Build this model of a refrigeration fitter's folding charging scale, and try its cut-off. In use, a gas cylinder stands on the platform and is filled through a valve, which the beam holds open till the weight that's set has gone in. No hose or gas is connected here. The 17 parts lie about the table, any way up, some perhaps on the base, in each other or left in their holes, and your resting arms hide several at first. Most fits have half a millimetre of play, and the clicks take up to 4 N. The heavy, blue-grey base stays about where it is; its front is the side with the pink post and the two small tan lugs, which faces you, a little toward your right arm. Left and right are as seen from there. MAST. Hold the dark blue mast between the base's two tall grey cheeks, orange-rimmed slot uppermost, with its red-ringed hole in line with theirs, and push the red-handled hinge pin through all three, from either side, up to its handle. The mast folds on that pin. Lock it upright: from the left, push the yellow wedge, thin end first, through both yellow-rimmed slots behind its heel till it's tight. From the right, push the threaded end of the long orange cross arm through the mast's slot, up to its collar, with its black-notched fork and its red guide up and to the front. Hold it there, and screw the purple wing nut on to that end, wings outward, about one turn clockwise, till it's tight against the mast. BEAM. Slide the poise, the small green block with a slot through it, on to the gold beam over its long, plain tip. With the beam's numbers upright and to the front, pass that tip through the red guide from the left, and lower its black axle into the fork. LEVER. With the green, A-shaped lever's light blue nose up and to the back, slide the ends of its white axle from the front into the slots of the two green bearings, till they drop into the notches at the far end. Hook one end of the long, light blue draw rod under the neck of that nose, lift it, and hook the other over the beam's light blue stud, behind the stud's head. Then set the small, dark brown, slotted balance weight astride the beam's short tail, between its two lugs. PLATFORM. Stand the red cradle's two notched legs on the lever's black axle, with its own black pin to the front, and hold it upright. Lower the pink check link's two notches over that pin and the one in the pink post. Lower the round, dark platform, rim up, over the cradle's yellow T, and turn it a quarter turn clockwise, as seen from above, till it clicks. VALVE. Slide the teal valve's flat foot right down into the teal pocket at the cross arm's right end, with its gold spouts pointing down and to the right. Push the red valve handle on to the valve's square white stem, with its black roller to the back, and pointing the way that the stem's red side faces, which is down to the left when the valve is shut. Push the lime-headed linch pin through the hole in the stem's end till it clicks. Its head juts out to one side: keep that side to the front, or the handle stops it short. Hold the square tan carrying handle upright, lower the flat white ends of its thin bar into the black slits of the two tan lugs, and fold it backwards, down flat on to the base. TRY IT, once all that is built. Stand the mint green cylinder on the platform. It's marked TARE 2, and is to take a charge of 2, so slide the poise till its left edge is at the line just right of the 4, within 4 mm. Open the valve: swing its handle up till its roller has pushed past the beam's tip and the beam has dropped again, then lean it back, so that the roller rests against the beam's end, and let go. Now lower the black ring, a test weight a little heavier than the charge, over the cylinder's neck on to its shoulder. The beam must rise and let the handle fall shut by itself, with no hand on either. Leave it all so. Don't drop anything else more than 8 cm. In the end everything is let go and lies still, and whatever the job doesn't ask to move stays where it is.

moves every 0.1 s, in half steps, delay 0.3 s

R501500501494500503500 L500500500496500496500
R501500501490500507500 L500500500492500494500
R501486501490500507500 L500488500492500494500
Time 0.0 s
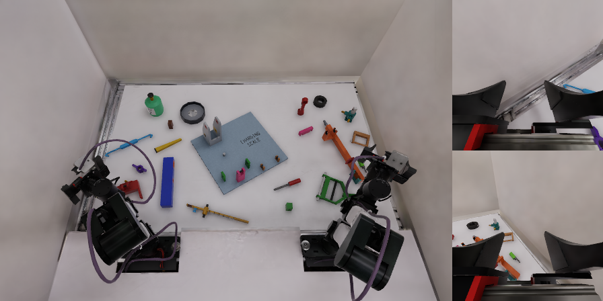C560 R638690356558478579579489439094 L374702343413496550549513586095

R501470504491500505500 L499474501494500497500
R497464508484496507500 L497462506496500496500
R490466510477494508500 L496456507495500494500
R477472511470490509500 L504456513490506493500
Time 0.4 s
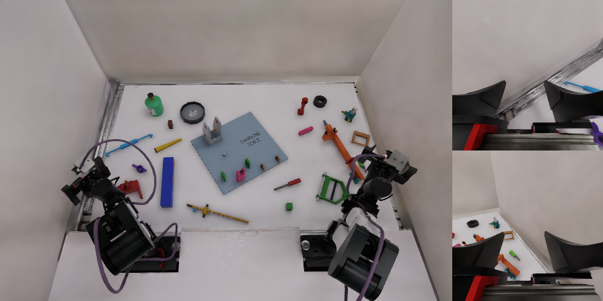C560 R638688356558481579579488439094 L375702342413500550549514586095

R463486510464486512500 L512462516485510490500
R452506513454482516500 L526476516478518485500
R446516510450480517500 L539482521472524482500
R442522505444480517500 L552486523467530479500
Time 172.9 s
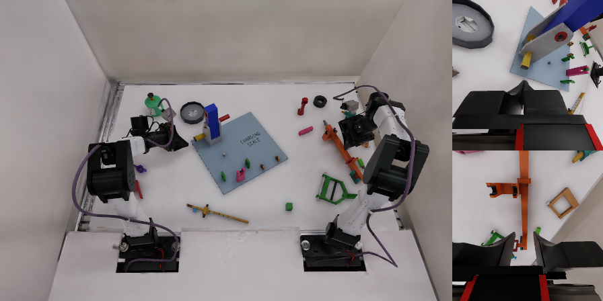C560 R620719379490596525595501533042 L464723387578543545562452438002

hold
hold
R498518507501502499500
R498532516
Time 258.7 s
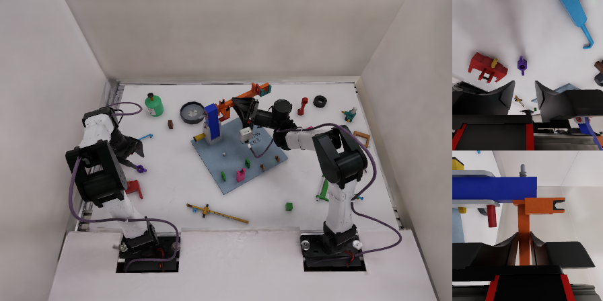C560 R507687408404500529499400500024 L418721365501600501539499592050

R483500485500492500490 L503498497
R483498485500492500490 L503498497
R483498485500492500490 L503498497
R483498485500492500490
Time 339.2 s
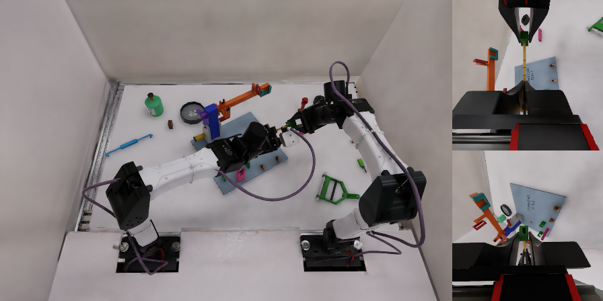C560 R558686383467581549538559428020 L536683369558547566539555426006

R475498482497494506490
R478498485497496503490
R485498490499500501490
R488498490
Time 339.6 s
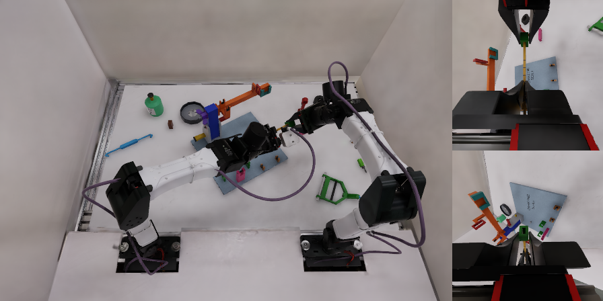C560 R556687382467581548539558429020 L536683369558547566539555426006

R489498491
R495500494
R496500496
R496500496
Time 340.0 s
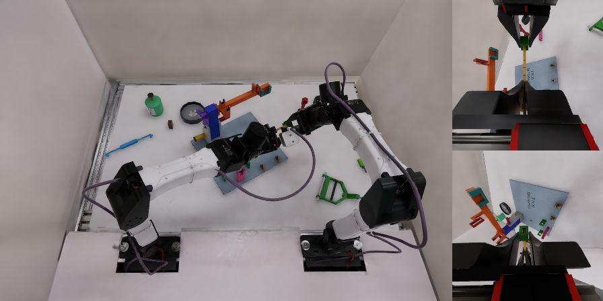C560 R555686381467581548538558428020 L536683369558547566540555426006

R496500496
R497500497
R499500496
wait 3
R493502496497496506490
R489506494496492507490
R486506494496492507490
R485506492496492507490
R479506489496492507490
R475506488496492507490
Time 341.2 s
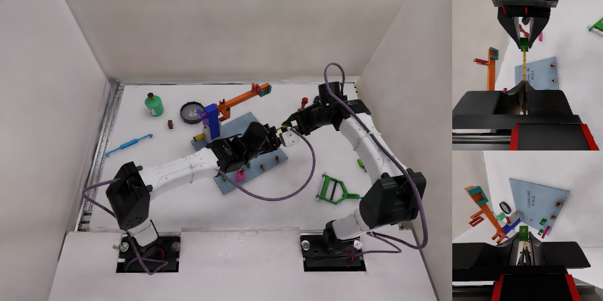C560 R554686381466581548538558428020 L536683369558547566540555426006

R472506485496492507490
R469504485496494507490
R472504485497494506490
R472502485498496504490
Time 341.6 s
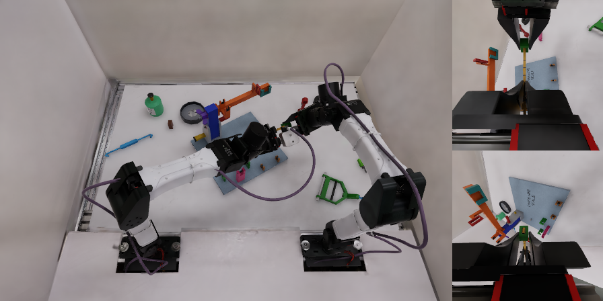C560 R553686380465581547538558428020 L535683369558547566539555426006

R471502484498496504490
R472502485498496504490
R472502485497496503490
R471502484497494503490
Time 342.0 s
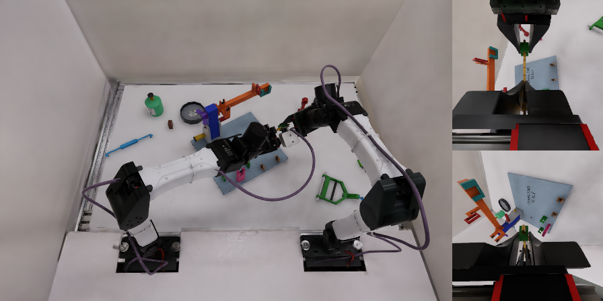C560 R551687379464581547538559428020 L535684369557548566539555426006

R467500482496494504490
R469502482496494504490
R475504485497496503490
R478502485499498501490
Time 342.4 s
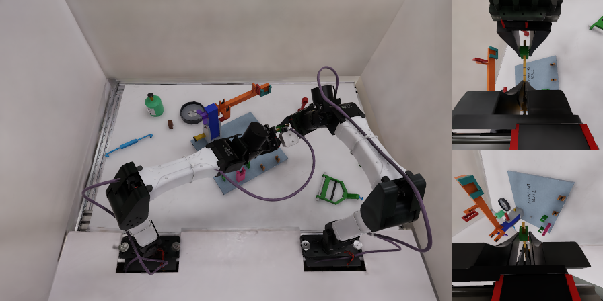C560 R548686377464581547538559429020 L535684369557548567539555427006

R479500487499500499490
R483500488502502496490
R486500491502504493490
R493502496500504494490
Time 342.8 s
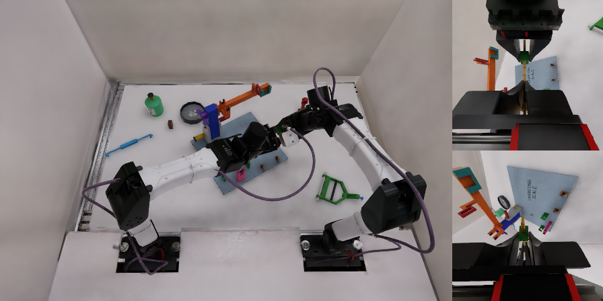C560 R546686376464580547538559429020 L535683369558547567540555427006

R494504497
R494504497
R494504497
R496504498
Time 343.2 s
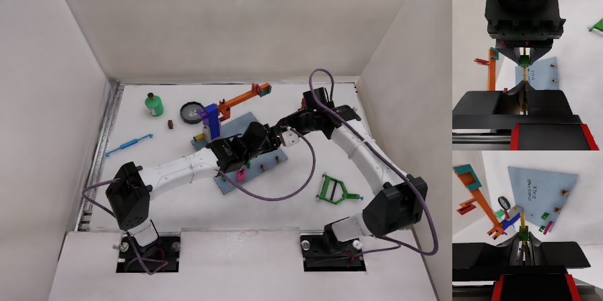C560 R545685375467581549538559429020 L536683369558547567540555427006

R497504497
R497504497
hold
hold
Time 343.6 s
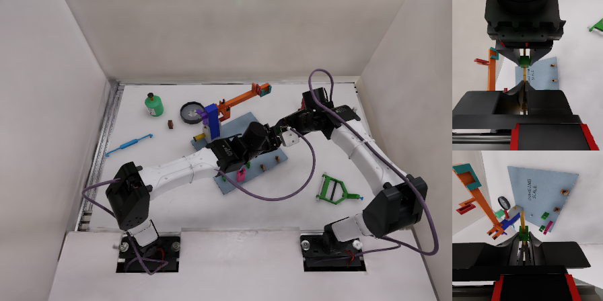C560 R544685375467581549538559429020 L536683369558547567540555427006

hold
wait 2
R504502502
R504502502
R503504503
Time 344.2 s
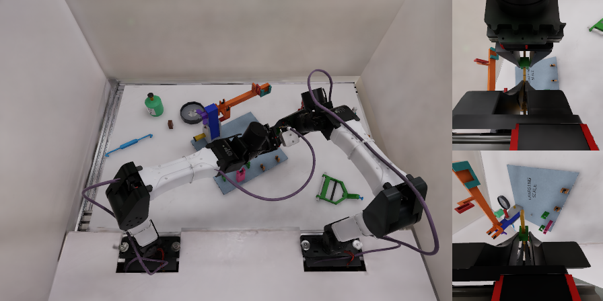C560 R544685375467581548538559429020 L536683369558547567540555427006

R503502503
R503502503
hold
R503502503
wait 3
R500502503500500500514
R499502501501500501512
R499502501501500501511
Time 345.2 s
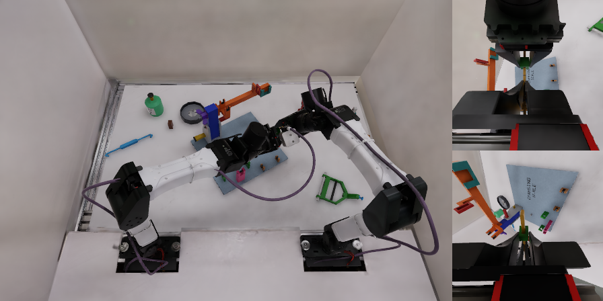C560 R544685375467581548538558428020 L536683369558547566540555426006

hold
R503500506 L497504497
R503500503 L497504497
R506492497503500497500 L497504497
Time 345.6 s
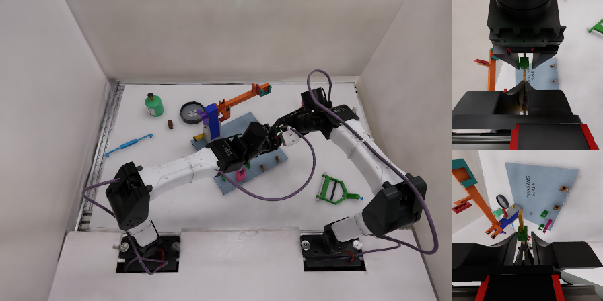C560 R543686374466581547539558428031 L536683369559546567540555427006

R509482492 L497504500
R515476483500500497500 L497504497
R518468475 L497504497
R523446472 L497504497
R528430468507502499500 L497504500
R522436474507502499500 L496504501
R516454479 L496504501
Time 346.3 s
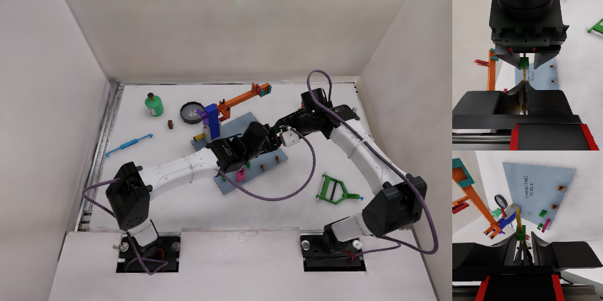C560 R544686373467583545539556427031 L536683369559546566540555426006

R512474486 L496504501
R510486493 L497504500
R510486496 L497504500
R509484497 L497504500
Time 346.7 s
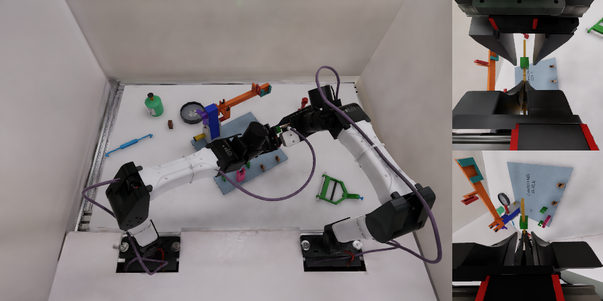C560 R546679370466582547538558428031 L536683369559546566540555426006

R507484499 L497504500
R504484499 L497504500
R503488500
R503494500
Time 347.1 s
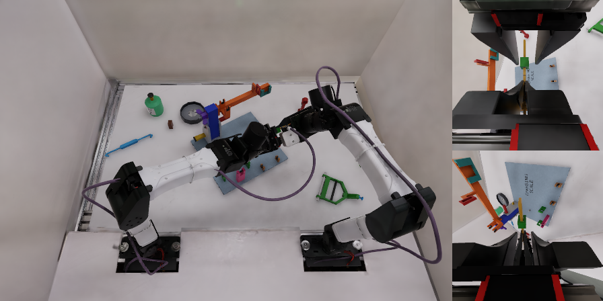C560 R547679369467582546539557427031 L536683369559547566540555426006

hold
hold
hold
hold
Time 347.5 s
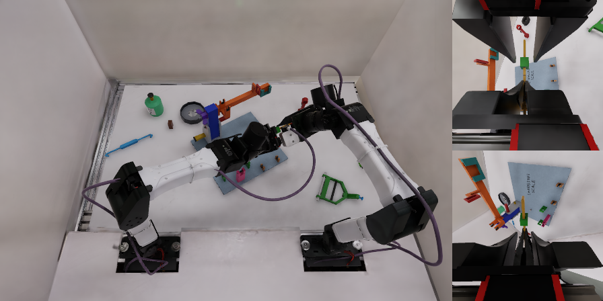C560 R547677369467581548539558428031 L536683369558547566540555426006

L492506494495514510494
L483508488494528520494
L472508482492542527494
L464498482491550528494
L460482478492558524494
L460470472491562520494
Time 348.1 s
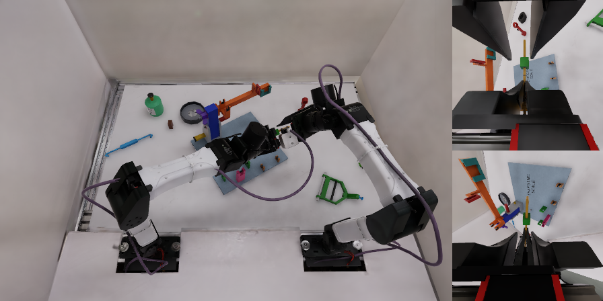C560 R547677369467581548539558428031 L534686368559552562533555423006

L460458461490568512495
L459452451487570510494
L457440439486570502494
L455432429483570497495
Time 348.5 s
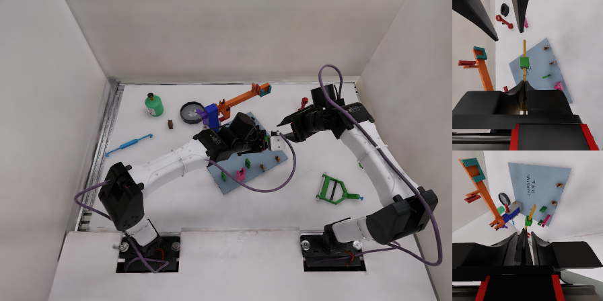C560 R547677369467581548539558428031 L526688367562564546509552415006

L468428425483558488495
L481426424483546485495
L497428421481532482495
L505426421478522480494
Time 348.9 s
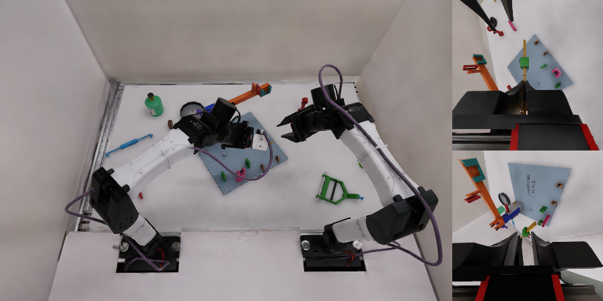C560 R547677369467581548539558428031 L517681364568568526486547413006

L511408413475512477495
L514390404474506472495
L520364404473498465494
L526350402474494461494
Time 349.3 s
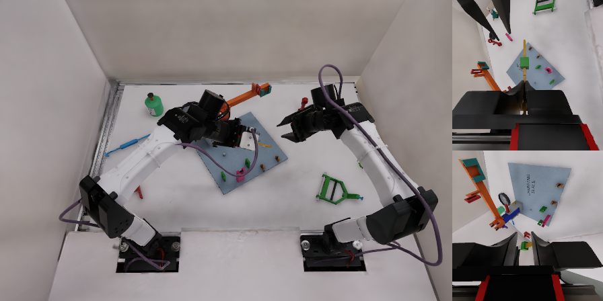C560 R547677369467581548539558428031 L514671356575565515480543412006

L532340423476492454494
L536338447480490450494
L535340476483490447494
L538336494486490444494
